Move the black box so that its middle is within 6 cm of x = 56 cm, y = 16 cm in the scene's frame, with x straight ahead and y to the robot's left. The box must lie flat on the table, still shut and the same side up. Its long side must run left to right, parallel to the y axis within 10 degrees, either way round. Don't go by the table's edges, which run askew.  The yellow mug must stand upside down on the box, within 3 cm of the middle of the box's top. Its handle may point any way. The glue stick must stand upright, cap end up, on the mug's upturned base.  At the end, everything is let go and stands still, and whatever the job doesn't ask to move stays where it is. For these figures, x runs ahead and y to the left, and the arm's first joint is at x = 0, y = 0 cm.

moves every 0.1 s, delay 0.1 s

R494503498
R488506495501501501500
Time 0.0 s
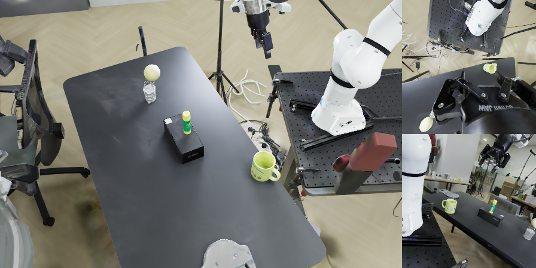C552 R560707500527595482521476405083e657621494

R469515489503502503500
R453523482504504505500
R438531475505505506500
R429536472505506506500
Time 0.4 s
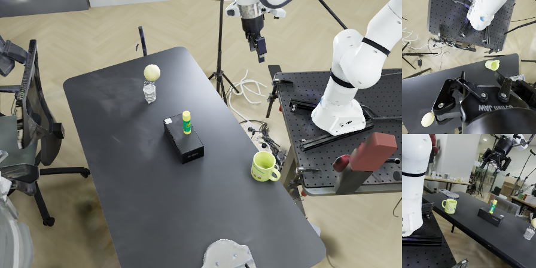C552 R550712497521597485521480404083e651620493

R424537471505507505500
R421537472505507505500
R419536472506507505500
R419536472506507506500
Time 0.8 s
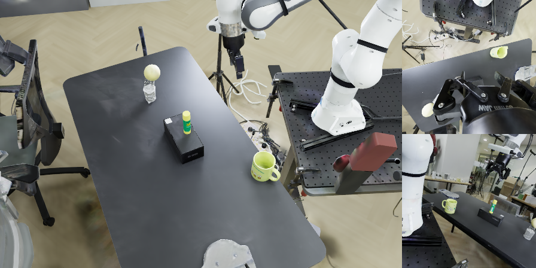C552 R529724489514599490517488402083e634619491

R418536471505508506500
R418536471505508506500
R422534473505507506500
R425533475505507506500
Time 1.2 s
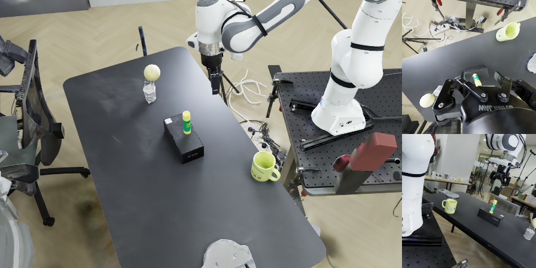C552 R508734481506600495511494401083e615622487

R435528479505506505500
R443523484505505504500
R457516489504504503500
R467510493503503503500
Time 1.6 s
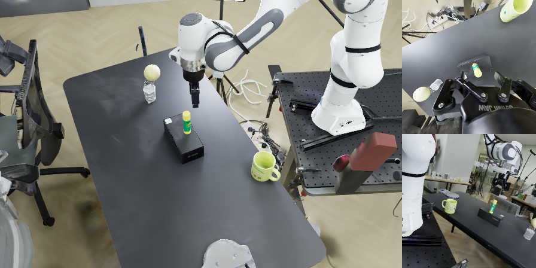C552 R492743475502600498507498400083e602628484

R478504497502502502500
R486500499
R491498500
R493497500
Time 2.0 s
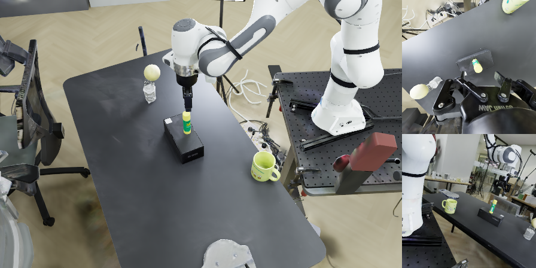C552 R488744475501600499506499400083e597630483

R494498500
R495498500
R496499500
R497500500
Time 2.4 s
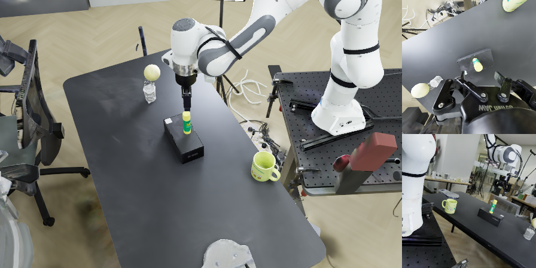C552 R487744475500600500505500400083e597630483

hold
hold
hold
hold
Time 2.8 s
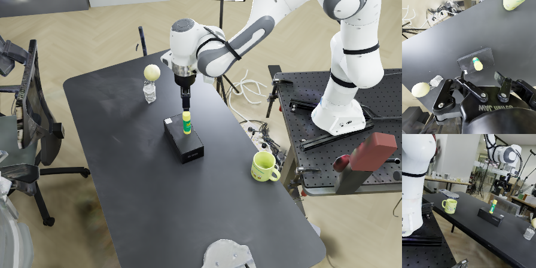C552 R486744475500600500505500400083e596631482

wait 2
R501504499
R501508499
R502521498500500500495
R501533497500500500495
R501545496500500501491
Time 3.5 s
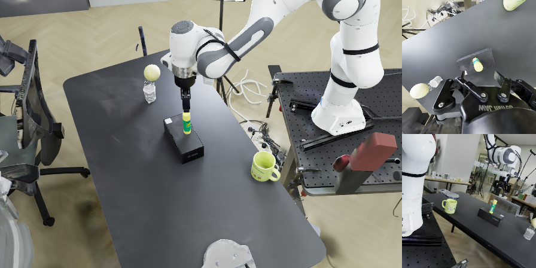C552 R487747474501600500505500400078e594632482

R502553495500500501495
R502550496500500501491
R502543497499500501495
R502529498499501501494
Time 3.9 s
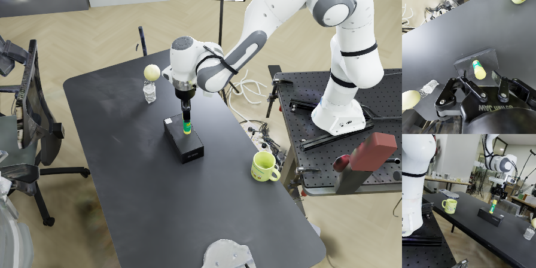C552 R487762473501600501506501400068e589636481

R502518499
R502508499499501501489
R501502498499501502491
R501500498498501502484
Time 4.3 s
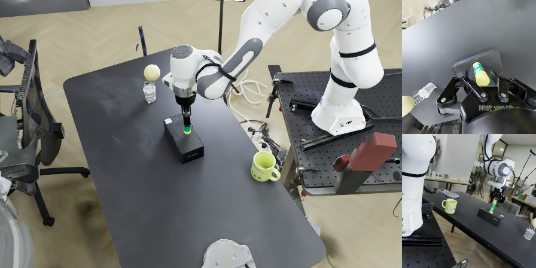C552 R487767473502600501506501400056e586638480

R501500498498501502491
R502500498499500501460
R503500498499500501460
R503500499499500501460
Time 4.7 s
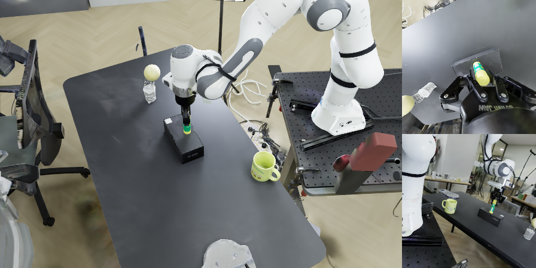C552 R486767473501600501506501400034e586638480

R503500499499501501465
R504500499499500500468
R504500499499500500468
R503500500499500500468
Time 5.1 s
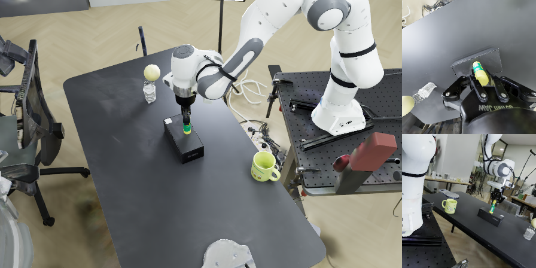C552 R486767473500600500505500400032e587638480

R503500500
R503500500
R502500501
hold
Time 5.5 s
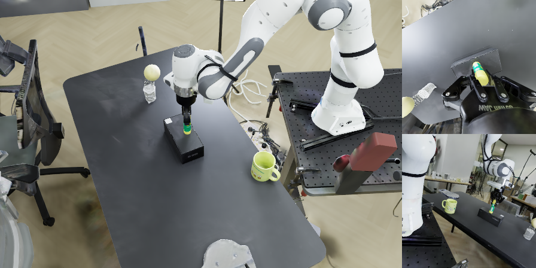C552 R487767473500600500504500400032e587637480

R503494502
R504487503
R516479509500506499490
R526471515500512500490
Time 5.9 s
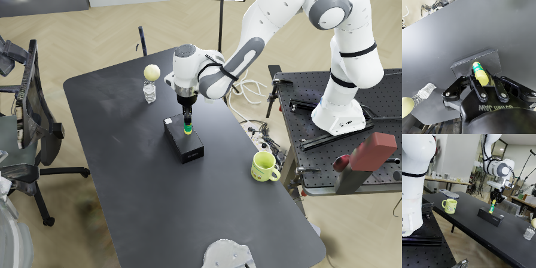C552 R488766473500600499504499400032e589636481

R544478525501523499490
R558486531501532499490
R562506531501534500490
R560522529501533501490
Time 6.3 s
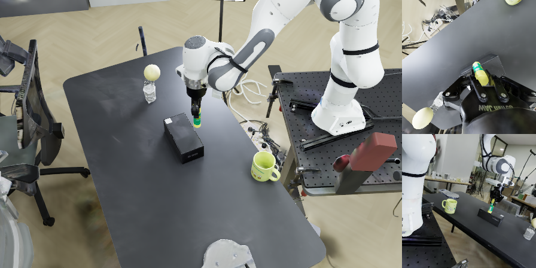C552 R502764481502600500480500402032e596631483

R544531520501524502490
R528534513501517502490
R511532506501510502490
R500531503501506502490
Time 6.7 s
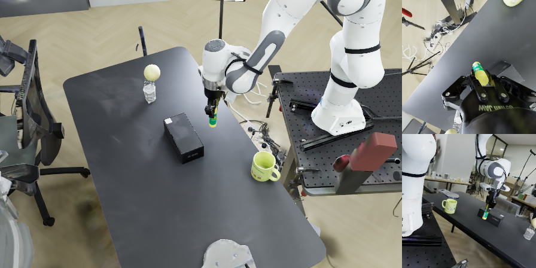C552 R516774486501600500461500408032e599629484

R493527501501504501490
R490525500501503501490
R488519499
R487515498
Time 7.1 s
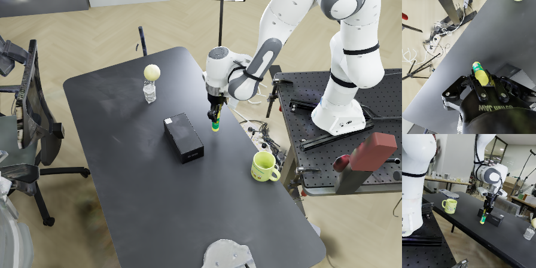C552 R517782487501600500459501409032e596631483

R486511498
R486508497
R486506497
R485505497
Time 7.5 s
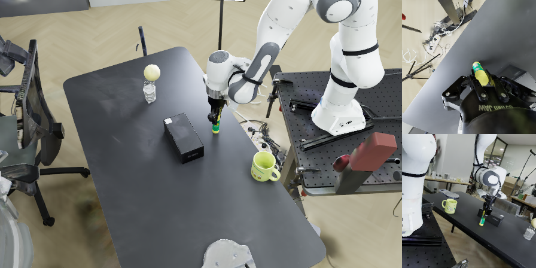C552 R518785487501600500458501409031e593633482

R485504497
R485503498
R485502498
R485501498
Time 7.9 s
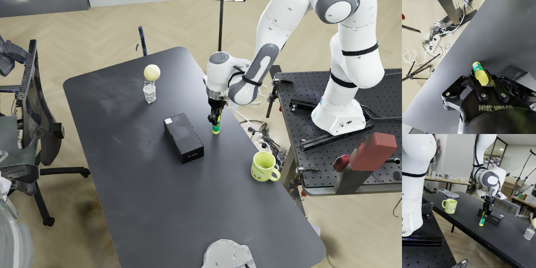C552 R518786487501600500458501409031e593633482

R485501498
R485500498
R487501498
R491502499
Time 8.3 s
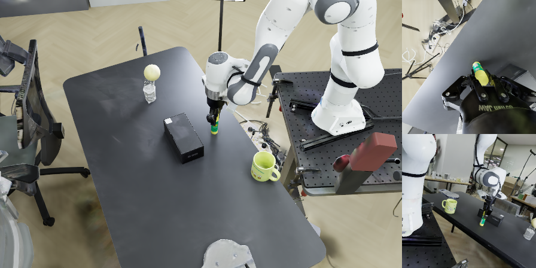C552 R515785487500600500459500409031e592634482

R496502500
hold
hold
R503500501
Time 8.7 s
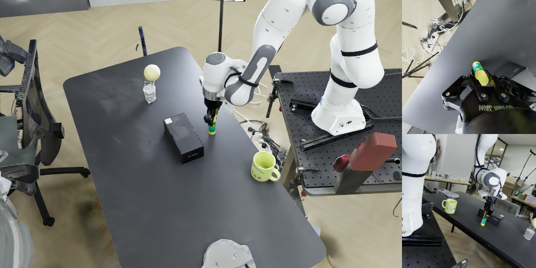C552 R513786486500600500458500409031e591634482

R503500500
R503500500
R503500500
R503500500
R503500500
R503500500
R503500500
R503500500
R503500501
R502500501
R502500501
R502500501500500499524
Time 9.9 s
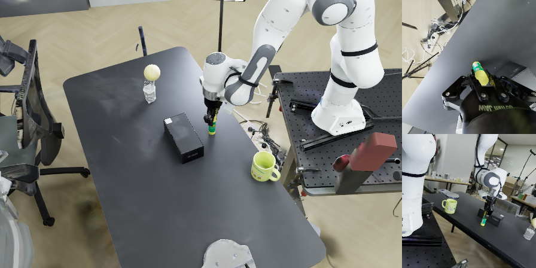C552 R513786486500600500458500409031e591634482

R502500501500500499524
R502500501500500499524
R500499501500500500517
R498498500500500501508
